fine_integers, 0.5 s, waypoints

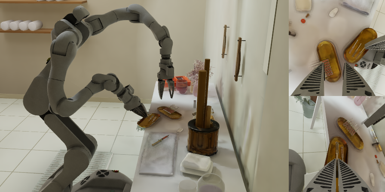R 371 59 40, 54 38 -75, 84 -17 52, 2. L 490 174 126, 3 -9 -100, -93 -37 0, 59. Camera 552 -1767 836, -10 93 -34, 99 10 0
37134,5922,4043,20724,19570,10693,216,49047,17356,12636,25527,-17306,1219,5888

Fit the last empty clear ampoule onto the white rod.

37156,5834,3065,20638,19676,10658,0,49123,17367,12611,25525,-17288,1240,5873
